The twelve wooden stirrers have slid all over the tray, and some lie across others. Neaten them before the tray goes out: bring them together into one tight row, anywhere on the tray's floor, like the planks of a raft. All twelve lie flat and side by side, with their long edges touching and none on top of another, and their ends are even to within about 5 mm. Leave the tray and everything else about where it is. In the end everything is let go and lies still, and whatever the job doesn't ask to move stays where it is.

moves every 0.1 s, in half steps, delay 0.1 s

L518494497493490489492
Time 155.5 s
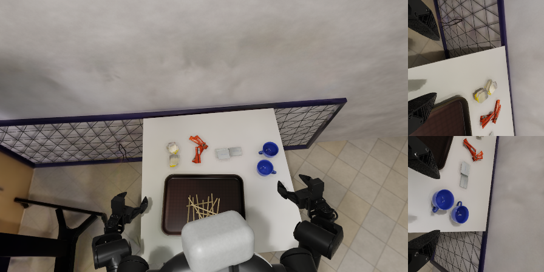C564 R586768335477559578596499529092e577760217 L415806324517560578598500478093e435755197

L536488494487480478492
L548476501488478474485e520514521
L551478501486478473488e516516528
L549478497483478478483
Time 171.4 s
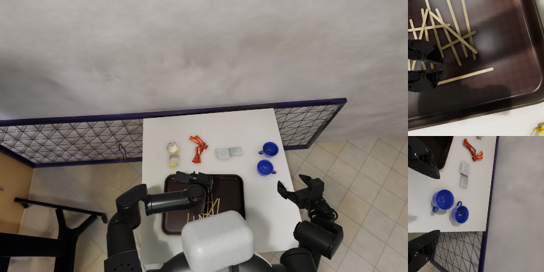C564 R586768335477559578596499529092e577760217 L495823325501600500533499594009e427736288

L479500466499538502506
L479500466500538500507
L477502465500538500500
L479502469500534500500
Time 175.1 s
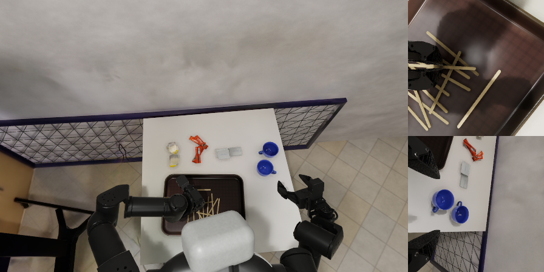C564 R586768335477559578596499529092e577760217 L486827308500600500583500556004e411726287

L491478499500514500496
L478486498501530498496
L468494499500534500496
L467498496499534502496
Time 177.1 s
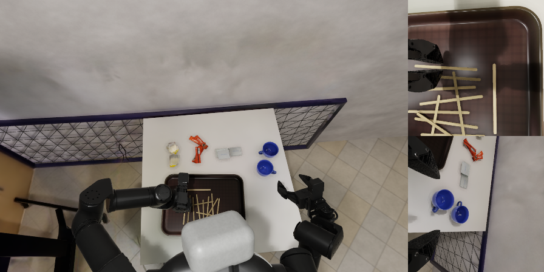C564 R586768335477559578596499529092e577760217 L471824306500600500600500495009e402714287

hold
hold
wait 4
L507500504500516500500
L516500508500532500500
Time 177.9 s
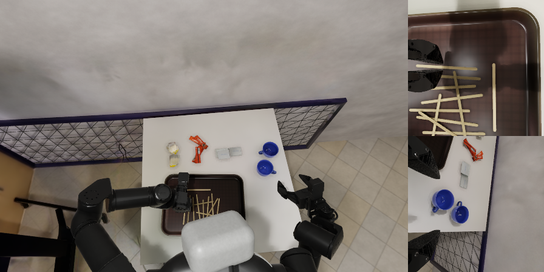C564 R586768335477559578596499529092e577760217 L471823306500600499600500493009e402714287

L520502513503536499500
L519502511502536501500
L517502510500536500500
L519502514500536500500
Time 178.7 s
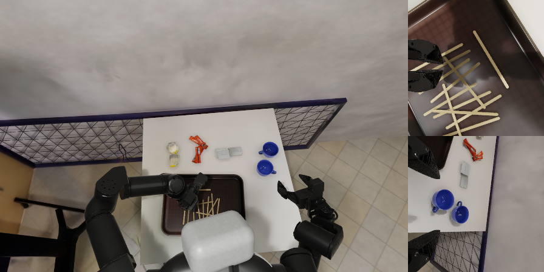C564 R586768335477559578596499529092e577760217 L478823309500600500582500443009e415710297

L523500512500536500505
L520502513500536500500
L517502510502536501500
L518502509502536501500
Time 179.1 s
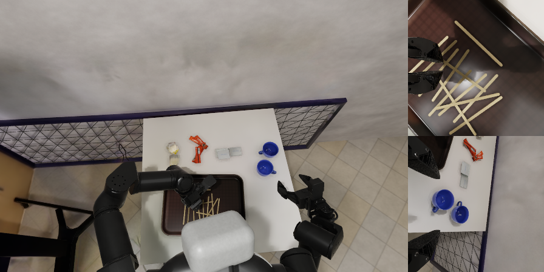C564 R586768335477559578596499529092e577760217 L483823311501600499565499424013e423709301

L518502509500536500500
L520502510500536500500
L510500506500520500500e520508503
L510500504499518502500e513510501
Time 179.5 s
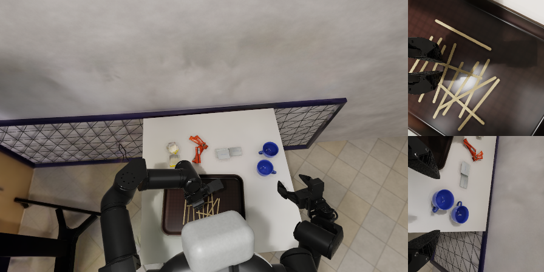C564 R586768335477559578596499529092e577760217 L486823313501600500544499410014e430707303

L513504506500522500500
L518502504501522498500
L512500503500522500500
L512500503499526502500
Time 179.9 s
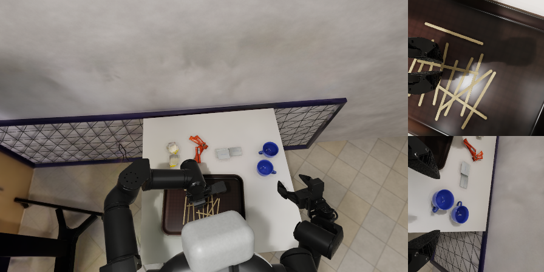C564 R586768335477559578596499529092e577760217 L489824314501600500530500405014e432708304

L514500504499526502500
L507502500502514501500e507506500
Le498512496
L500502496
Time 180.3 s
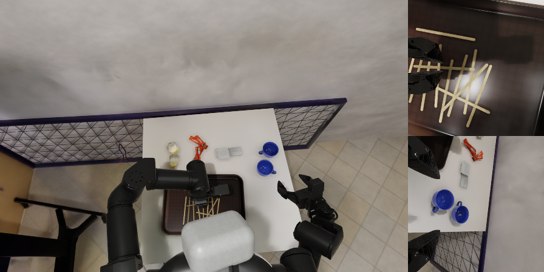C564 R586768335477559578596499529092e577760217 L490823315500600500518500402014e436706305

hold
hold
hold
hold
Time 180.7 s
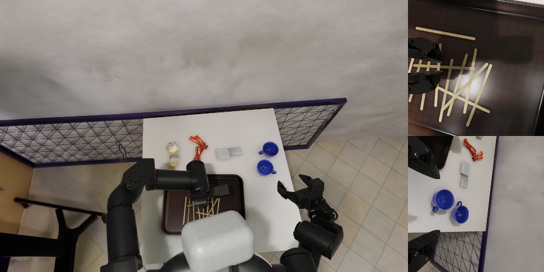C564 R586768335477559578596499529092e577760217 L490823315500600500518500402014e435707304

hold
L500508500
L500514500
L497514501
L498514499
L499514502
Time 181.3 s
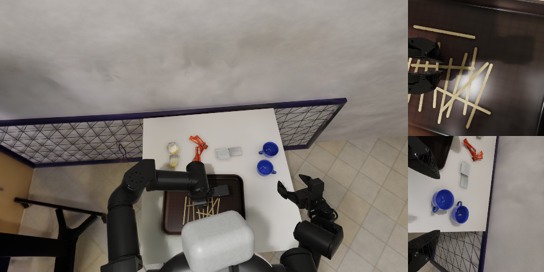C564 R586768335477559578596499529092e577760217 L490826315500600500518500402014e435708304

L500512500
L500508500e497520493
L502504501e497518493
hold
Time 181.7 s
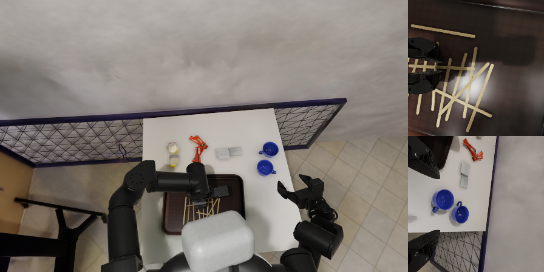C564 R586768335477559578596499529092e577760217 L490828315500600500517500401014e435710303

hold
hold
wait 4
L500500500498500499486
L500500500498500499486
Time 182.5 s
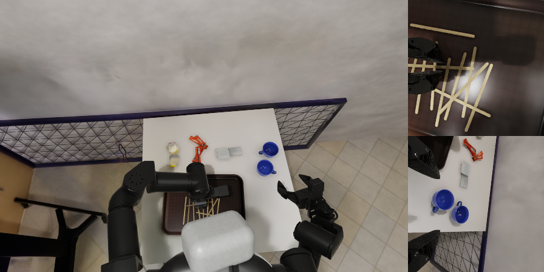C564 R586768335477559578596499529092e577760217 L490828315500600500518500402011e435711303

L499500502500500500492
hold
L499486502
L500474500
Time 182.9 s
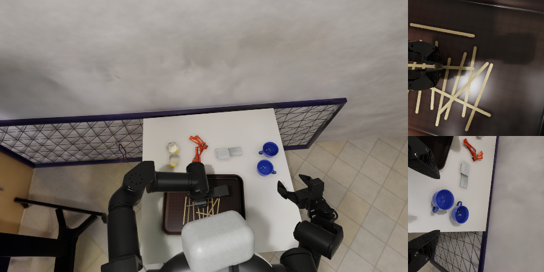C564 R586768335477559578596499529092e577760217 L490827315500600499518499402005e435711303

L495478497500486500496e481512493
L490490494500470500496e472530485
L487498487498462499496
L485498491498462499496
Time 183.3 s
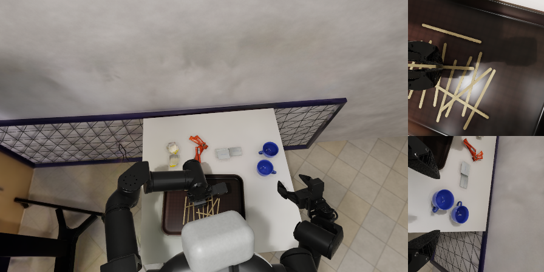C564 R586768335477559578596499529092e577760217 L488824314500600500531500405005e431713302

L484498492498464499496
L485500493498464499496
L484500492499464497496
L484502492501462498496
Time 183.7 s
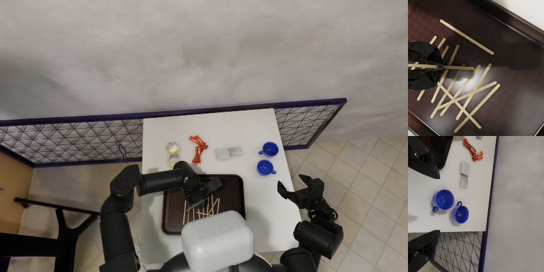C564 R586768335477559578596499529092e577760217 L485823313500600500555500416005e425717298

L484500488498462499496
L485500486498464499496
L485502491500464500496
L487502487498466499496
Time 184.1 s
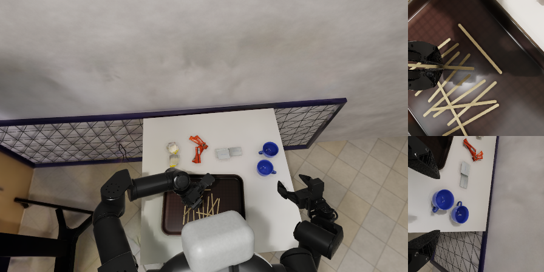C564 R586768335477559578596499529092e577760217 L481824311500600500576500435005e417720294

L487502487498466499496
L486502489499464497496e463522465
L487502487499464497496e464524464
L487504487498462499496
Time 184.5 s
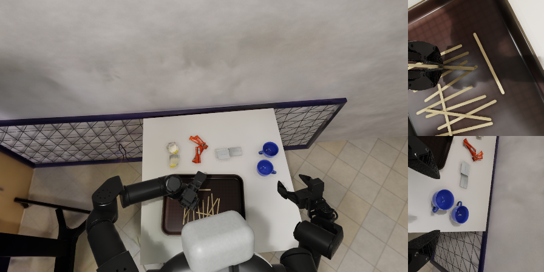C564 R586768335477559578596499529092e577760217 L478824310500600500590500457005e411723289

L487502487498464499496
L487504487499464497496
L487504487499464497496
L487504487498464499496
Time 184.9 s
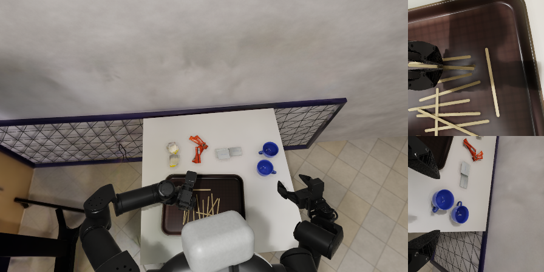C564 R586768335477559578596499529092e577760217 L475825308500600500598500483005e405726283

L494508491500480500496
L501510494
L504508498
L504508498
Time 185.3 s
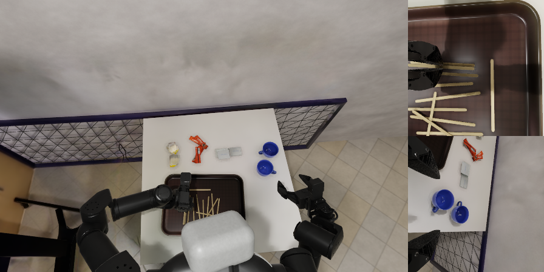C564 R586768335477559578596499529092e577760217 L473826307500600500600500495005e402727279

L503506499499500497514
L504504498499500497505
L503486499
L503468499
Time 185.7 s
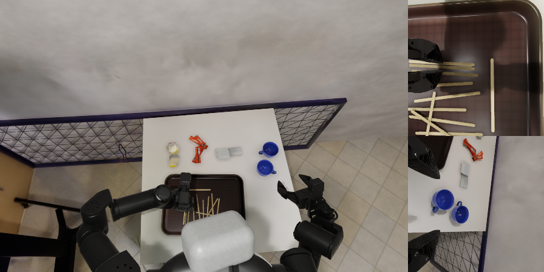C564 R586768335477559578596499529092e577760217 L473827307500600500600500495010e402727279

L503472502
L505488503
hold
hold
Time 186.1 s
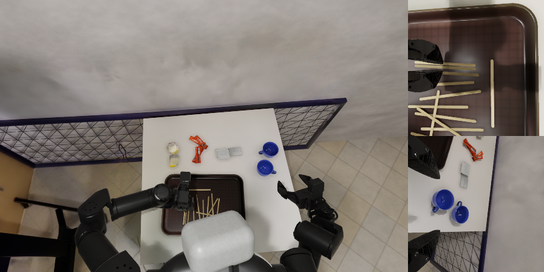C564 R586768335477559578596499529092e577760217 L473823307500600500600500495009e402726280

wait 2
L532500498500514500500
L562500498500528500500
L577500498500532500500
L572502497502532501500
L565504497502530501500
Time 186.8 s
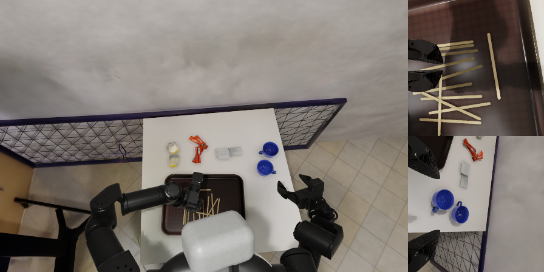C564 R586768335477559578596499529092e577760217 L485823306501600500597499477009e411728285

L555504498500524500500
L544504501500520500500
L523502500500512500500
L519502500500510500500
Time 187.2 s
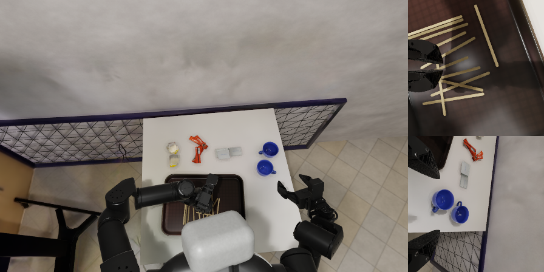C564 R586768335477559578596499529092e577760217 L495823306501600500593499462009e421728291

L520504498500510500500
L524502498500510500500
L517502499502508501500
L514502499502506501500
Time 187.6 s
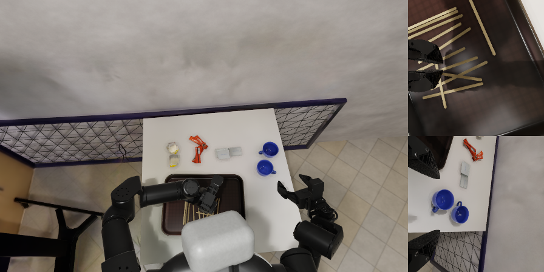C564 R586768335477559578596499529092e577760217 L500823305501600500590499456009e425728293

L513504498500508500500e519488514
L512504500499508502500e519488514
L511502502501506503500
L507502500
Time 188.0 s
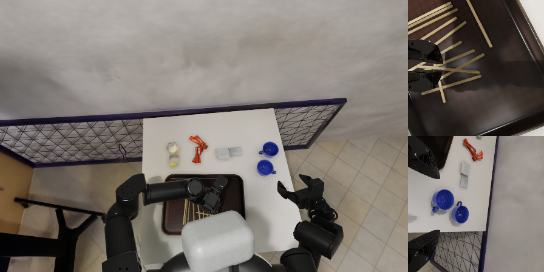C564 R586768335477559578596499529092e577760217 L503823305501600500588499452009e428727295

hold
hold
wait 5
L502506501500504500500
L502512504500506500500
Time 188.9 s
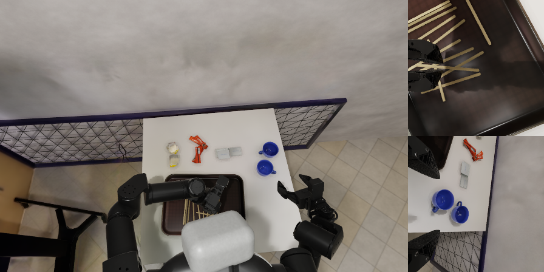C564 R586768335477559578596499529092e577760217 L503824305500600500587500451009e430727295

L503512502498506499500
L502512501
L500512500
L501510498
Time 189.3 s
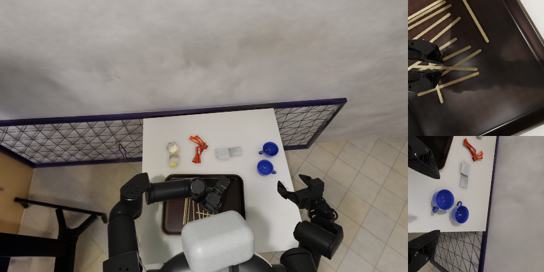C564 R586768335477559578596499529092e577760217 L503826306500600500586500448009e432727295

L502508497
L502506497
L500506496
L500506496
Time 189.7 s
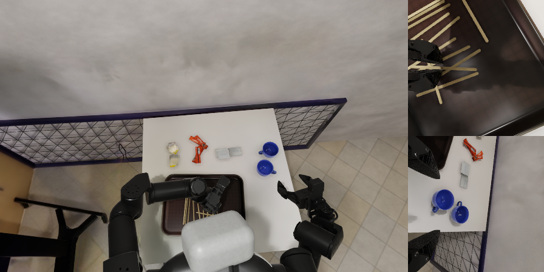C564 R586768335477559578596499529092e577760217 L503827306500600500585500448008e432727295

L500506496
L500506496
L500506496
L500506496
L500506496
L500506496
L500506496
L500506496
L500506496
L500506496
L500500496
L500494496
L500494496
L501496498
L503498499500498500509
L501500498500498500509
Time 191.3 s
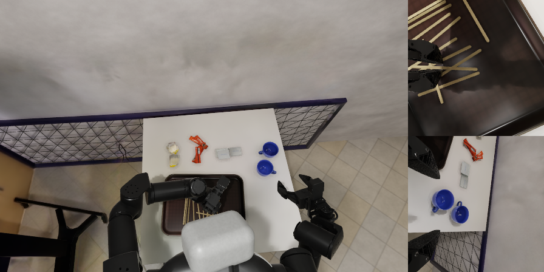C564 R586768335477559578596499529092e577760217 L503826306500600500585500448009e432727295

L502504497501500498507
L502508497
L501508498
L500506500
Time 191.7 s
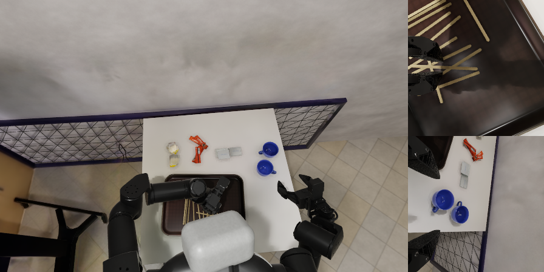C564 R586768335477559578596499529092e577760217 L504827306501600500585500448016e431728295

L500504500
hold
hold
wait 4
L500502500500500500484
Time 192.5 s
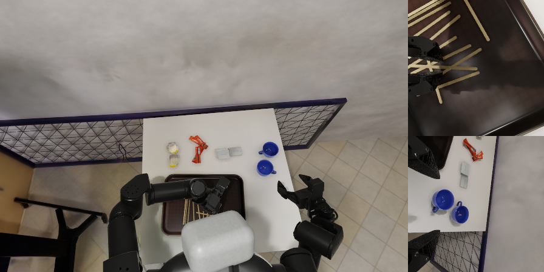C564 R586768335477559578596499529092e577760217 L504827306500600500586500448016e432728295

L500502500500500500484
L500500500500500500490
hold
L500488500
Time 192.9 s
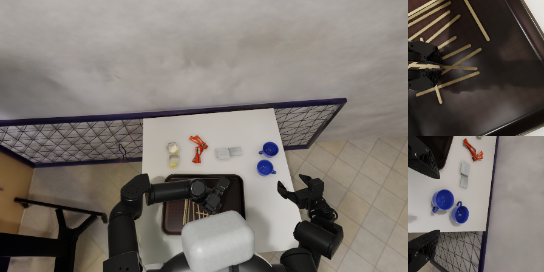C564 R586768335477559578596499529092e577760217 L504827306500600500586500448004e431728295

L500476500
L470478503500488500496
L441486504500476500496
L443496501500478500496
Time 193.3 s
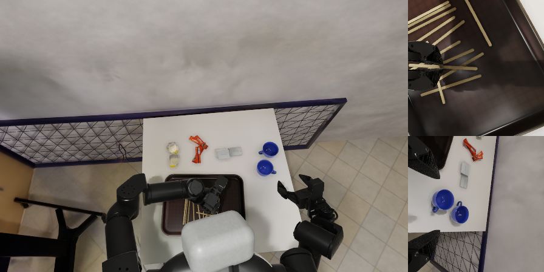C564 R586768335477559578596499529092e577760217 L500824306500600500588500453005e427727294

L445496497498480499496
L436496498498476499496
L442498502500478500496
L444500499500478500496
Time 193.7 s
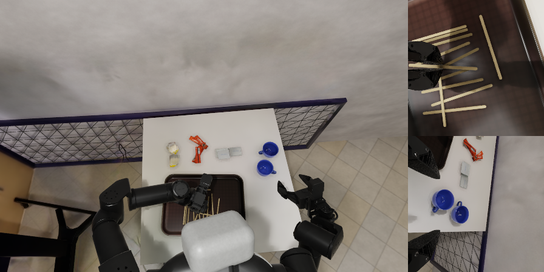C564 R586768335477559578596499529092e577760217 L488824306501600500595499468005e414726289

L437500499500476500496
L444500499499480502496
L452502499500482500496
L453502500501482498496
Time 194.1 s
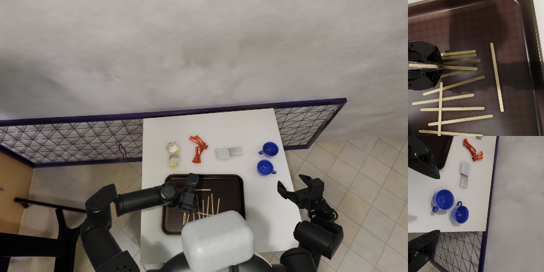C564 R586768335477559578596499529092e577760217 L477825306500600500598500483005e405725283

L453504500500482500496
L465502500500486500496
L482500498500492500496
L496504500
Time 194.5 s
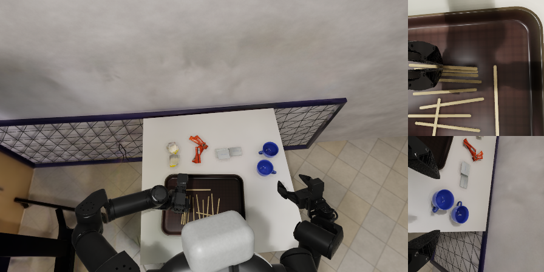C564 R586768335477559578596499529092e577760217 L469826305500600500600500493005e399724278

L502508501
L501508503
L499506502
L500504500500500500514
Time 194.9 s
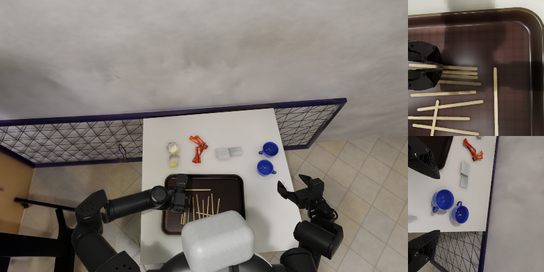C564 R586768335477559578596499529092e577760217 L469827306500600500600500494005e399725278

L500504500500502500505
L500486500
L498468499
L499472502
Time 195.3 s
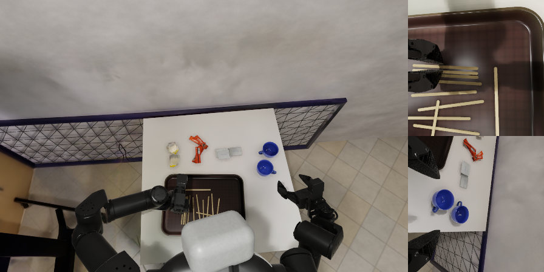C564 R586768335477559578596499529092e577760217 L469826305500600500600500494009e399725278

L501488503
hold
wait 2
L513498498500482500500
L527498498500466500500
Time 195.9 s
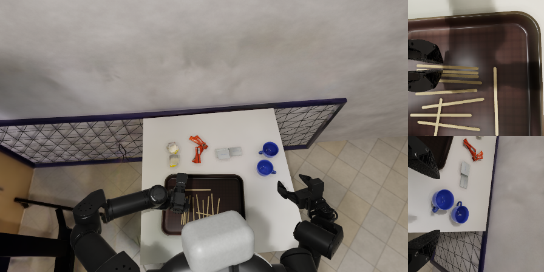C564 R586768335477559578596499529092e577760217 L469823306500600500600500496009e398724278

L537500490499462497500
L540500489499462497500
L540500489498462499500
L541498490498462499500
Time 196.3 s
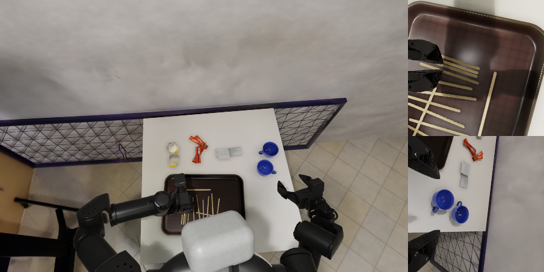C564 R586768335477559578596499529092e577760217 L475823305500600501597500524009e400729276

L540498489499462497500
L538500491501462498500
L538500491500462500505e532524505
L541500490498462499505e536522510
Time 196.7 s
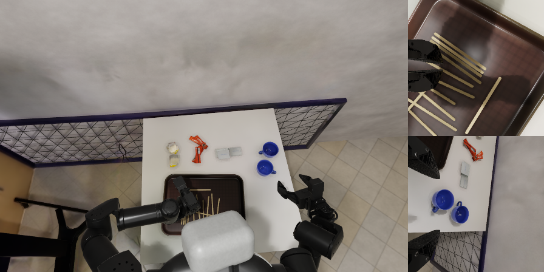C564 R586768335477559578596499529092e577760217 L482823304500600501586500552009e405735274

L540500489498464499505
L540500489498464499500
L540500489501462498500
L539500493501462498500e547518515
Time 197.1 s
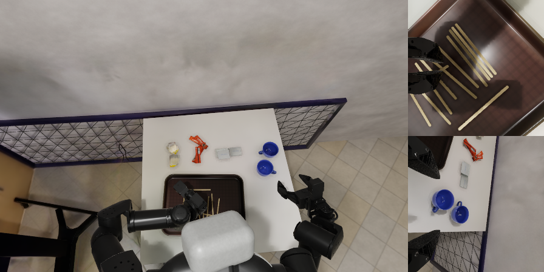C564 R586768335477559578596499529092e577760217 L489823303500600501568500574013e413741276

L538502491498462499500e550512521
L537500497502462501500
L534502495500466500500
L530504490498472499500
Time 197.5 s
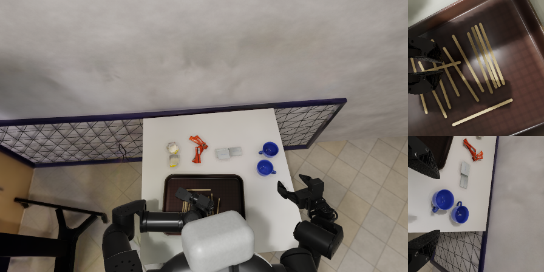C564 R586768335477559578596499529092e577760217 L496823302500600501544499590014e423744278

L522502495500476500500e536500517
L515500498500488500500e523490524
L511498505502492501500
L512500503502486501500
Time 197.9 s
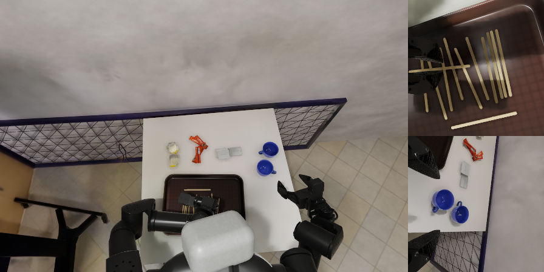C564 R586768335477559578596499529092e577760217 L500824301500600500530500595014e430745280

L515502498500484500500
L515502495500484500500
L514500497500484500500
L510500499500492500500e514496508
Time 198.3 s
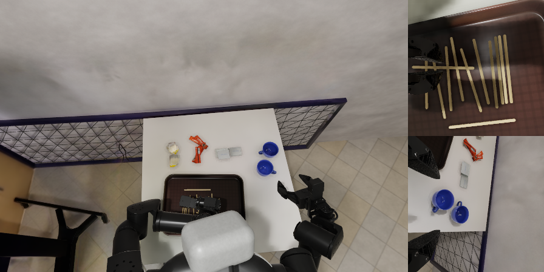C564 R586768335477559578596499529092e577760217 L503824301500600500519500598014e434746280

L504500500e504494509
L501498505
hold
hold
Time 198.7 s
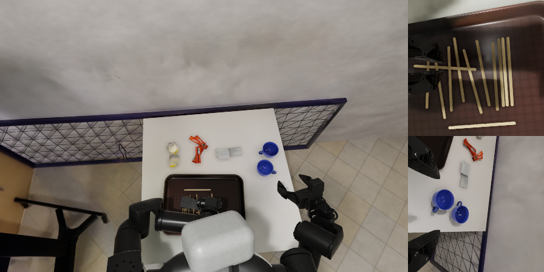C564 R586768335477559578596499529092e577760217 L503824301500600500517500599014e436746281

L502506501
L503512502
L503514499
L502514501
L502514501
